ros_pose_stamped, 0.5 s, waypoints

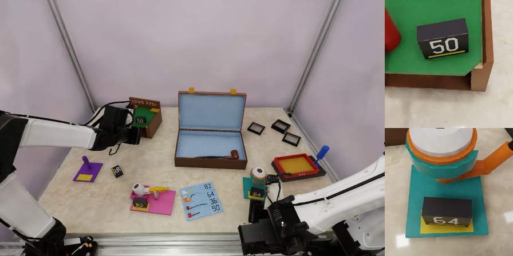R 125 -206 69, 79 -12 -61, -14 -99 1, 59. L 415 266 117, 80 -6 -59, -16 -98 -11, 58. Camera -172 28 638, 76 -1 -65, -1 -100 1
right_pose: {position: {x: 0.1247, y: -0.2057, z: 0.0695}, orientation: {x: 0.895, y: -0.061, z: 0.441, w: 0.035}}
right_gripper: {position: 0.0591}
left_pose: {position: {x: 0.4146, y: 0.2662, z: 0.1169}, orientation: {x: -0.887, y: 0.094, z: -0.452, w: 0.012}}
left_gripper: {position: 0.0579}

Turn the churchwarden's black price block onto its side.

right_pose: {position: {x: 0.1247, y: -0.2054, z: 0.0694}, orientation: {x: 0.895, y: -0.062, z: 0.441, w: 0.034}}
right_gripper: {position: 0.0602}
left_pose: {position: {x: 0.3495, y: 0.2745, z: 0.0948}, orientation: {x: -0.938, y: 0.245, z: -0.240, w: 0.042}}
left_gripper: {position: 0.0647}
